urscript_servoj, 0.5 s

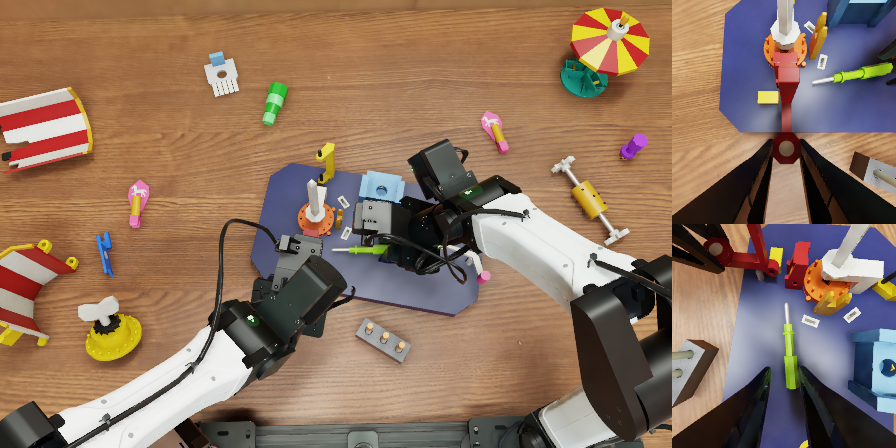R joints 25 99 56 -33 -25 -56, 279 -44 55, 3 47 -88, 100 -9 -2, 29. L joints -47 73 31 -23 -17 -31, 217 88 60, 49 -10 -87, -21 -98 -1, 27. Camera 30 36 886, 33 -1 -94, -2 -100 0
servoj([0.4278, 1.7268, 0.9765, -0.5727, -0.4309, -0.9843]) # right
rq_move(173) # right
servoj([-0.8253, 1.2655, 0.5471, -0.4087, -0.3001, -0.5409]) # left
rq_move(180) # left

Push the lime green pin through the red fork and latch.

servoj([0.5127, 1.8025, 1.0837, -0.6588, -0.2359, -0.9960]) # right
rq_move(186) # right
rq_move(255) # left
